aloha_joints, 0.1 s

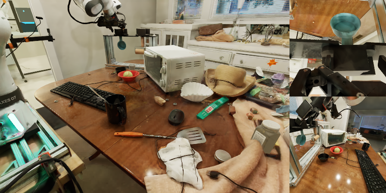R joints 30 25 -8 -102 39 169 -39, 751 288 295, 61 33 -72, -48 88 1, 78. Camera 15 -639 366, 65 59 -47, 67 -75 -2
[0.532, 0.433, -0.148, -1.781, 0.679, 2.954, -0.683, 0.92]

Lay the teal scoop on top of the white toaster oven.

[0.528, 0.473, -0.146, -1.736, 0.682, 2.968, -0.685, 0.81]
